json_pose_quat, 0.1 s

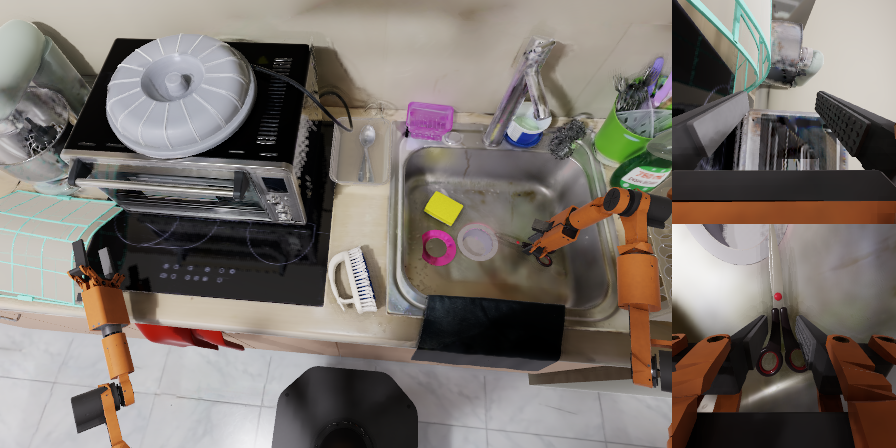R 594 -475 32, 9 7 -99, 89 -45 4, 32. L 425 581 264, 87 48 10, -15 6 99, 71. Camera 176 -14 1037, 40 7 -91, 9 -100 -4
{"right": {"position": [0.594, -0.475, 0.032], "rotation": [0.009, -0.849, -0.526, -0.056], "gripper": 0.032}, "left": {"position": [0.425, 0.581, 0.264], "rotation": [0.417, 0.306, 0.595, 0.615], "gripper": 0.071}}

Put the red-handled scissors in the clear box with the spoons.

{"right": {"position": [0.594, -0.472, 0.059], "rotation": [0.011, -0.851, -0.522, -0.058], "gripper": 0.011}, "left": {"rotation": [0.417, 0.306, 0.596, 0.615], "gripper": 0.073}}
